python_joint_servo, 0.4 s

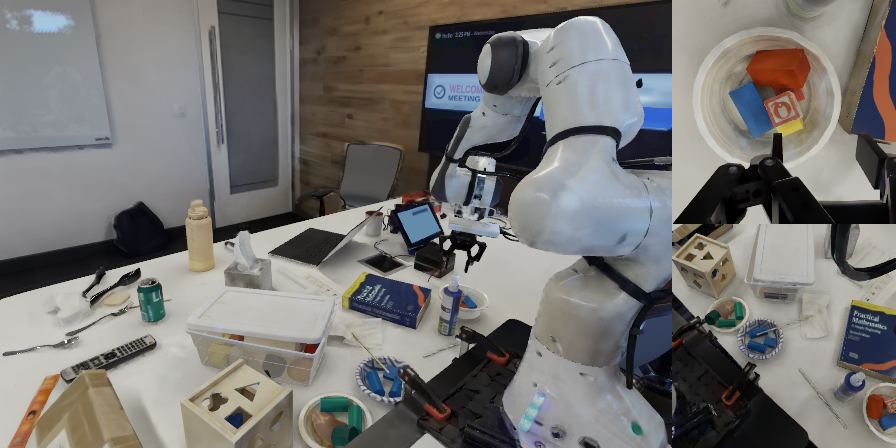R joints -42 40 -5 -111 13 148 -1, 419 -429 149, 2 8 -100, 83 55 7, 56. Camera -93 563 667, 69 -64 -35, -67 -74 4
arm.servo_j([-0.734, 0.699, -0.080, -1.932, 0.229, 2.581, -0.026])
arm.gripper.move(0.056)

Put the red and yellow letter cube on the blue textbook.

arm.servo_j([-0.882, 0.828, 0.016, -1.780, 0.140, 2.470, -0.441])
